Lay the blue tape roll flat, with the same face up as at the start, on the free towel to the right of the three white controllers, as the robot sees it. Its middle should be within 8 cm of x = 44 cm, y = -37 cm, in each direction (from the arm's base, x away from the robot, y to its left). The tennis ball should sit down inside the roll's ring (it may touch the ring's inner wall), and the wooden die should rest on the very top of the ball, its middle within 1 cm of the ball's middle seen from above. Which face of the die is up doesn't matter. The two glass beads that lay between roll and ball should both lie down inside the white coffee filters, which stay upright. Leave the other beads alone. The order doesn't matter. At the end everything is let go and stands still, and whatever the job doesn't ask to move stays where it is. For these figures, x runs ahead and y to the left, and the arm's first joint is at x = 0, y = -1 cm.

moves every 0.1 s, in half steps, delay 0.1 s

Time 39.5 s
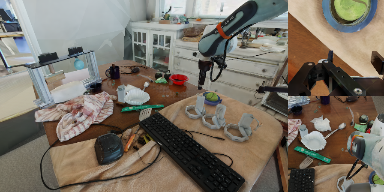C531 R586606456498600502469501405055e628481361

R434516526495500494500
R431516528495500494491
R431516530495500494491
R423516534495498494493
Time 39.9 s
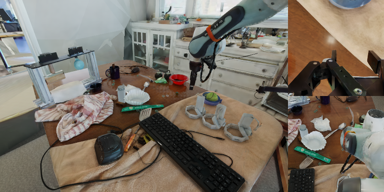C531 R574608459498600502471501404045e623486364

R437514529495498494500
R435518531498500493492
R434522533498500493492
R425526536498498493494
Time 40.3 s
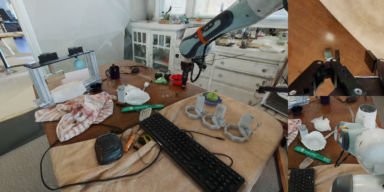C531 R562609462497600501473500404037e618493368

R440522532498498493500
R445532532498500493500
R455536531498502493500
R460538530498502493500
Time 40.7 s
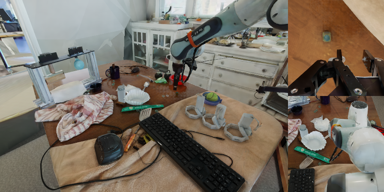C531 R551613465497600501475500403037e613502371

R467536528498502493500
R474530526498502493500
R484522520498504493500
R490518518500504494500
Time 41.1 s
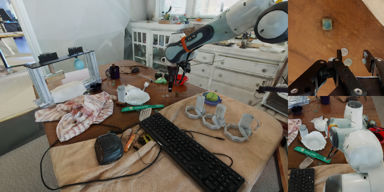C531 R545617468497600500475499403037e610510374

R495516515500504494500
R499516512498504493500
R501516511498504491500
R501516511498504491500
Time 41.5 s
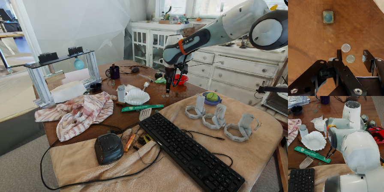C531 R542619469497600500475500403037e608514375

R499516510500504494500
R503512509500504494500
R510510507498502493500
R513506506498502493500
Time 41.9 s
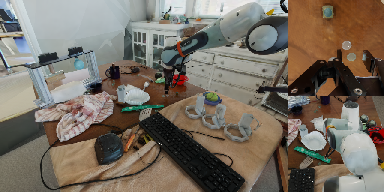C531 R540621470497600500475500403037e607517375

R515502506498504493500
R515502505498504493500
R517502505498504493500
R513502504
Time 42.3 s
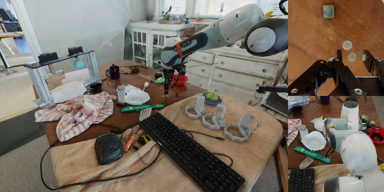C531 R541621470499600500474500403037e607519376

R509502505
R506502502
hold
hold
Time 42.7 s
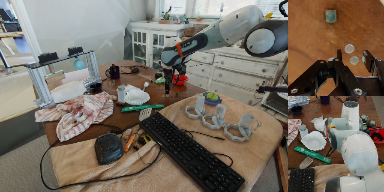C531 R542622471500600500473500404037e607519376

hold
hold
hold
hold
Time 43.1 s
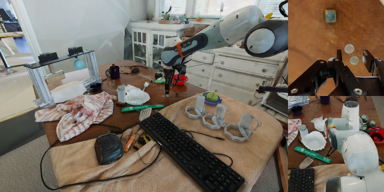C531 R542622470500600499473499404037e607520377

hold
R500514500
R501528498
R500536500
R499538502
R496534505
R495526509
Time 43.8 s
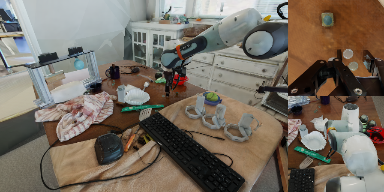C531 R543627469502600498473498404037e607522377

R492518512506500502500
R492510512505500504500
R492506514505500504500
R492504512505500504500
